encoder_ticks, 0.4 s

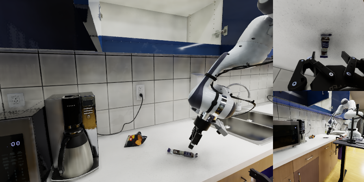R joints -59 33 45 -148 21 184 -88, 477 -58 74, 30 27 -92, -69 72 -1, 87. Camera -42 468 465, 91 -38 -13, -39 -92 -3
1374,2428,2556,365,2287,4143,1041,87

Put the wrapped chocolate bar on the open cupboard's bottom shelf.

1429,2512,2498,409,2268,4184,1030,87
